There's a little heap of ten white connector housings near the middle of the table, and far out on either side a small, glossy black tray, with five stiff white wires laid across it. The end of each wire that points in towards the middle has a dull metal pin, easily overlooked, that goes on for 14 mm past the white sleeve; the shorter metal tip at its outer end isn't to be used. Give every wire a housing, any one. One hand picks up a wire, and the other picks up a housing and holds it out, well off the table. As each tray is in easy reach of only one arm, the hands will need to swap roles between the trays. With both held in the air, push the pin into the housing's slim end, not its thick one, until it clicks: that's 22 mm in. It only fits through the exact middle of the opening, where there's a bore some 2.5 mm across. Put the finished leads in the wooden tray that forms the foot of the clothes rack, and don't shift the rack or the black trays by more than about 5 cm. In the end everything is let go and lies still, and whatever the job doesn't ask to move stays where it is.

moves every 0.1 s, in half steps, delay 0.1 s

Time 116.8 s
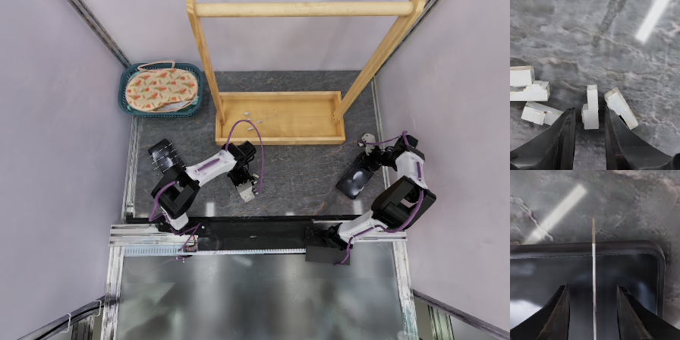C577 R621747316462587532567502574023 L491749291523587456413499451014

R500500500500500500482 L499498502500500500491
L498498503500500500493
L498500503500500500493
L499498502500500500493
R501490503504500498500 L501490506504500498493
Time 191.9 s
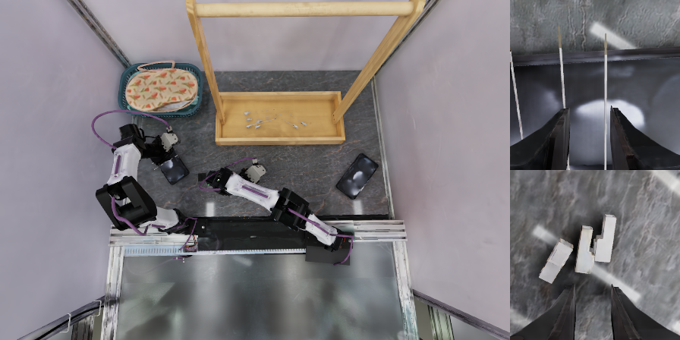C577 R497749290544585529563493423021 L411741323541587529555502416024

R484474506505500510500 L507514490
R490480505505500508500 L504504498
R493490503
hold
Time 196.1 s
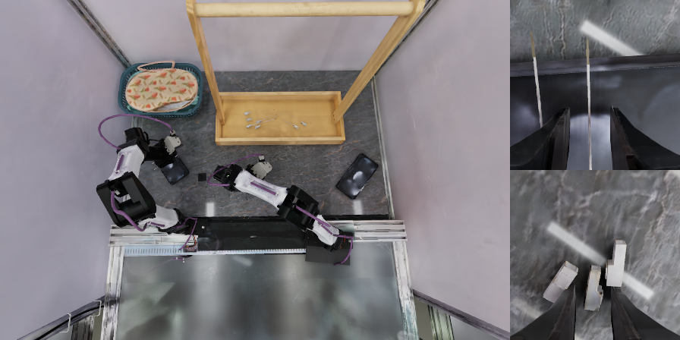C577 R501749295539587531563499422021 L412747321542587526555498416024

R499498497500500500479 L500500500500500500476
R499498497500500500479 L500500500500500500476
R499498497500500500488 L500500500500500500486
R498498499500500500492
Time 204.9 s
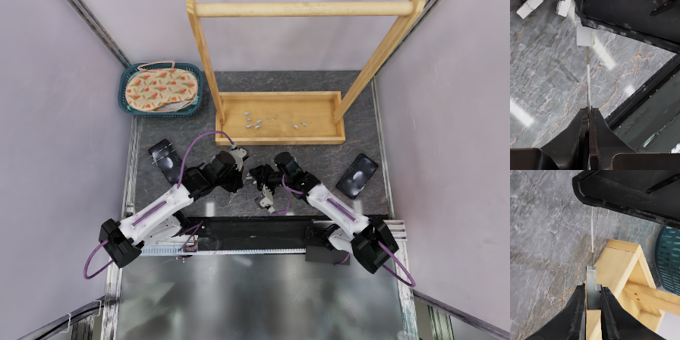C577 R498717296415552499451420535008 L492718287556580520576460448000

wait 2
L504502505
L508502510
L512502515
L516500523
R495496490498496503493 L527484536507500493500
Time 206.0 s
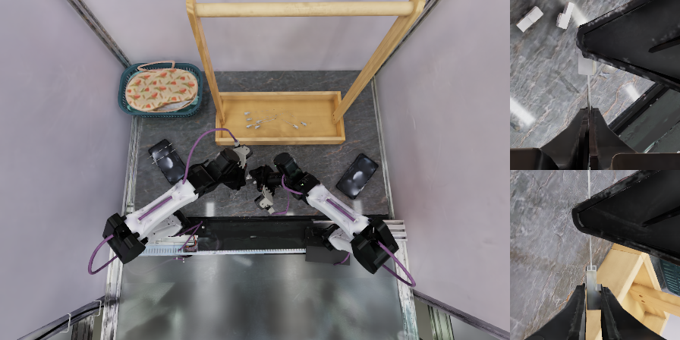C577 R498718295415553499450421536008 L494720289555581519576460449000

R461484391471456519492 L572394621556488458500
R463484392471456519492 L570394620556488458500
R465484396472458518492 L570396617555488459500
R465484396472458518492 L568396616555488459500
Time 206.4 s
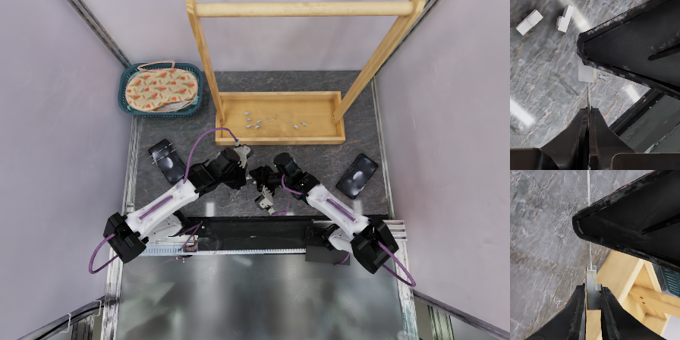C577 R498718294415553498450421536008 L495720290556581519576460449000

R465484396472458518492 L568396616555488459500
R474488430481470514492 L550424585538494470500
R482490462489482510492 L533454552524498482500
R489492481496490507492 L519470529515500488500
R496492499501498503492 L505484508506502494500
R497492505502500504492 L501488503502504497500
R499492509503502502492 L496492495501504498500
R499492509 L495492497
R499492509 L495492497
R499492509 L494492498
R499492509 L494492501
R498492506 L496492499
R498494506 L497494498
R501494506 L498494496
R501496506 L499496497
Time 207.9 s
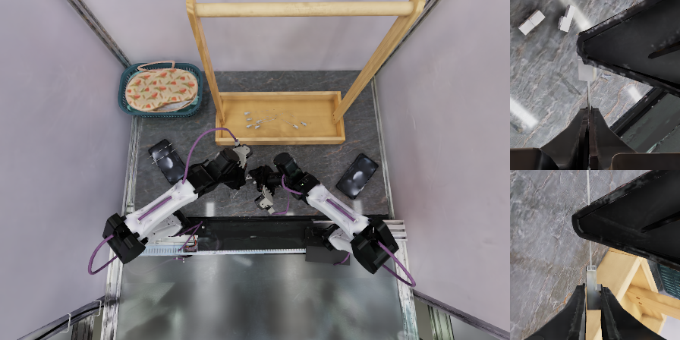C577 R497718295415552498450421535008 L494719290556581520576461448000

R502498504 L501498496
L502498497
L502498497
L502498497
L502498497
L502498497
L502498497
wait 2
L502498497498500499517
L502498497498500499517
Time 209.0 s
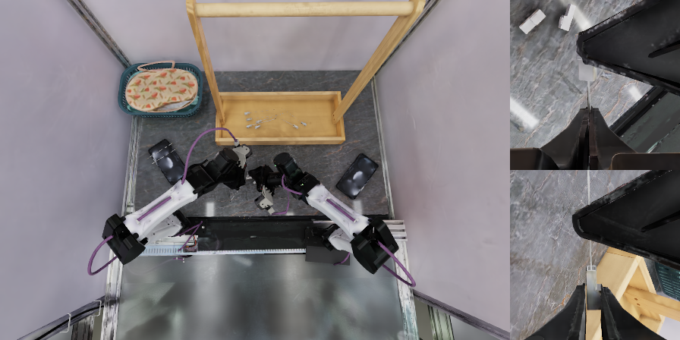C577 R497717295415552498451420535008 L494719290556581520575461447001

L501498498498500499515
R498496496 L502498508
R496496495 L503498514506496499500
R497496493 L503498514506496499500
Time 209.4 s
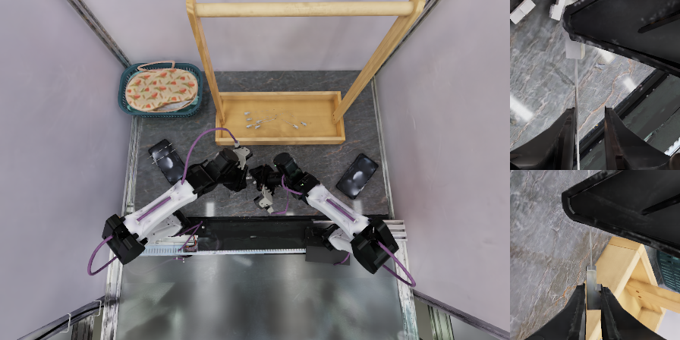C577 R498718296415553501450421535008 L494719288557581516574458447017

R496496495 L503498514506496499500
R496496495 L497490512506496499500
R496496495 L492482512506496499500
R497498493 L468462508
R499500494 L446446506504498501500
R508502510491506499492 L408446509506502506500
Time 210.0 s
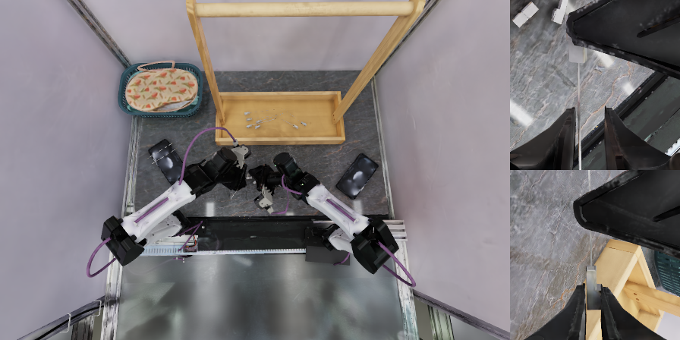C577 R497717295415552500451420534008 L492716289557580519575459448017

R516504523486514496492 L383456507505506510500
R541508558472536489492 L361494519504512519500
R560518584457554482492 L352526526505516525500
R584534617439574477493 L352552537508522529505
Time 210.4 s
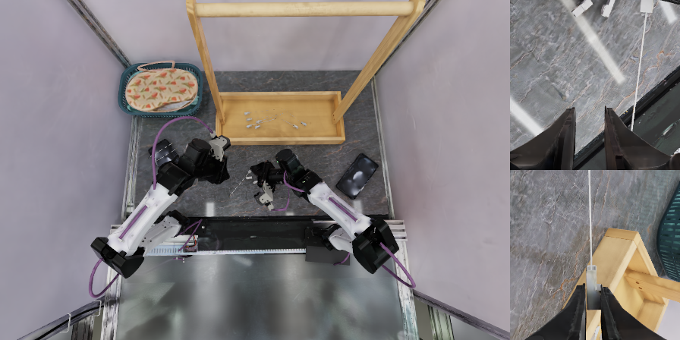C577 R500714300415552503454422543008 L475708296554579528579464450017

R601554635424590470493 L355564544509528530505
R613568638414598471493 L360574547508534529506
R619570632411602471493 L363586549503536528500
R622570624412604474493 L366588552504542524500
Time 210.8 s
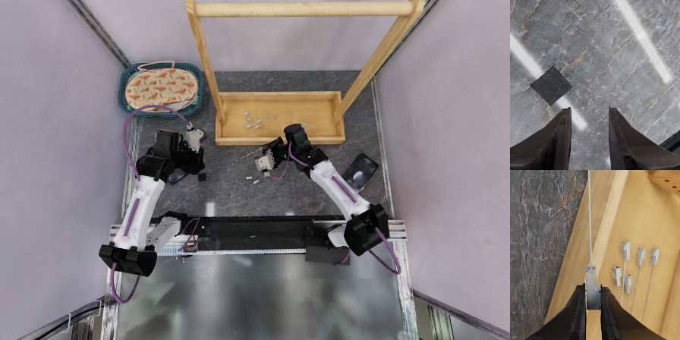C577 R512714324423561520474443578008 L450713307543584534582480446023

R624570621411604476493 L370586554506546520500
R621574612414602478492 L373578560509552515500
R619578603419598478492 L372570572513554513500
R600600570428582479492 L384562575518556509506
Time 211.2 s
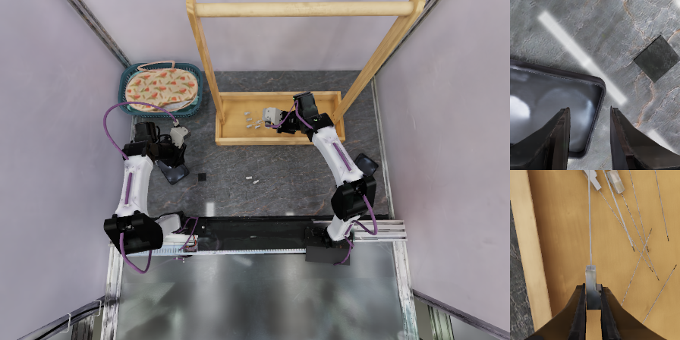C577 R527718350439574530516475595008 L427726315537589528576488437024

R584614543438568481492 L395562573520554506506
R557630504452546483492 L431562551516548501505
R538634489465528487492 L455560535513540499500
R521616485479516489492 L486548517508528495500
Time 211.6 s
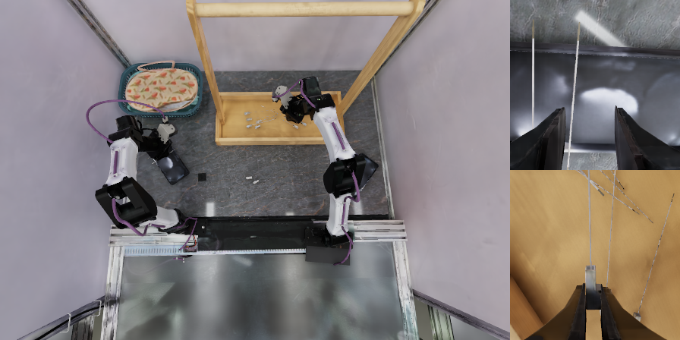C577 R538730361451583527545497589008 L410735326537589527563497423030

R517604489488508490492 L502536508504518493500
R511586498494504491492 L511524502503512492500
R512572500497504491492 L512520496499508490500
R510558499497502491492 L517520489496506488500
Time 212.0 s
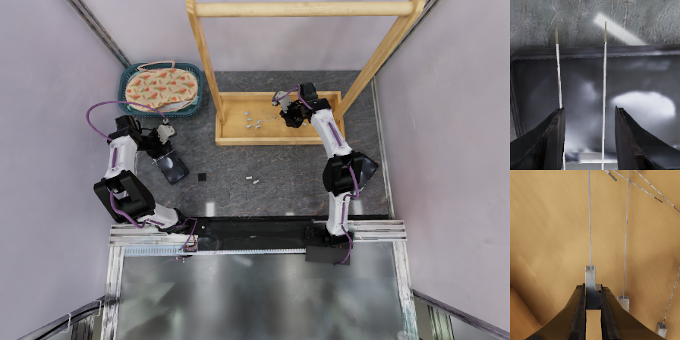C577 R539739359453585524548502588008 L407738329537589528557503418030

R511552498497502491492 L517520485493504488500
R510548495494502491492 L517522485492502487500
R512548493494502491492 L515522484492502487500
R513548492492502490492 L515520484492502490500
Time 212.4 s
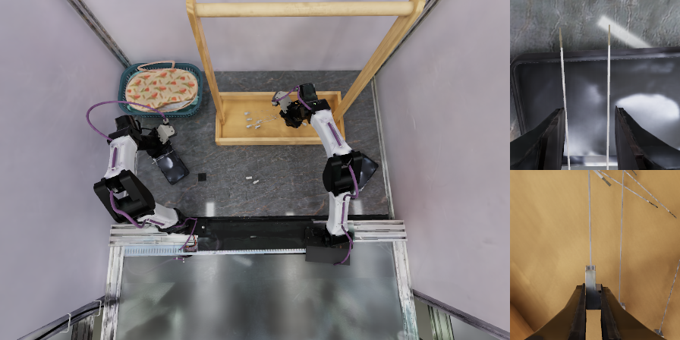C577 R539739360453584526549500587008 L407738329538588529556503417030

R513548492492502490492 L513514484494502491500
R511546490494502491492 L511508483494502494500
R508534491494500494492 L509506487495500497500
R505512496 L505506489
